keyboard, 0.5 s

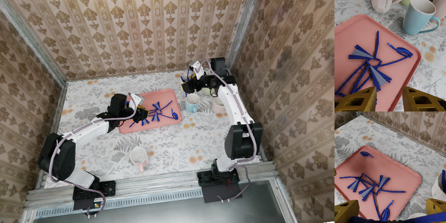R 84 686 608, -71 52 47, 61 13 78, 66. L -130 810 522, 66 55 51, 70 -23 -67, 24. Camera 961, -2 84 54, 100 2 0

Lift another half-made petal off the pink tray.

R> d53 f12 w48 k1 e13 l1 x4 L> d11 f19 w22 k7 q9 j6
